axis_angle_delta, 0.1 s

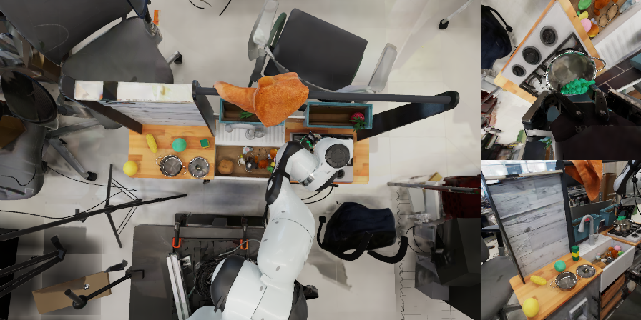R 713 -374 122, 22 -13 -97, 60 80 3, 65. Camera 567 -58 1123, 5 -1 -100, 9 -100 1

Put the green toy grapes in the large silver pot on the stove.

position: -0.1 -0.8 0.1; rotation: -0.71 0.19 -0.68 2.1; gripper: 2.6
